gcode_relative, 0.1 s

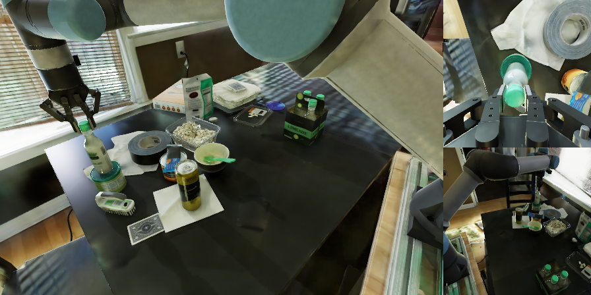R 799 300 228, 0 0 -100, -43 -90 0, 24. Camera 192 498 526, 50 -63 -60, -80 -59 -4

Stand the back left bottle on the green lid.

G91 G1 X0.4 Y0.0 Z-0.2 A0.0 B0.0 C0.0 S0.0
